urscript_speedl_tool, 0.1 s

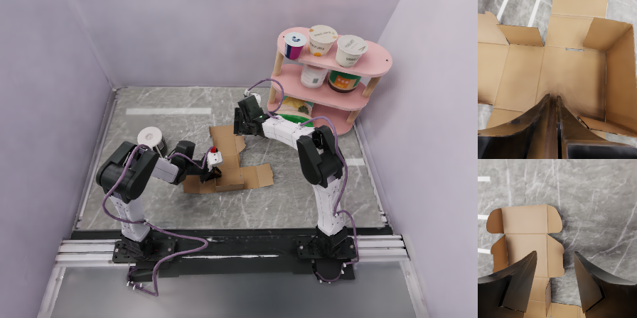R 41 868 657, -19 72 67, 98 16 11, 57. L -53 928 481, 86 46 21, 23 3 -97, 12. Camera 949, 2 86 51, 100 -3 0

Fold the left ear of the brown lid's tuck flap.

speedl(in_tool([0.038, 0.010, 0.092, 0.21, 0.03, 0.15]), a=5) # right
rq_move(74) # right
speedl(in_tool([0.000, 0.000, 0.000, 0.00, 0.00, 0.00]), a=5) # left
rq_move(217) # left
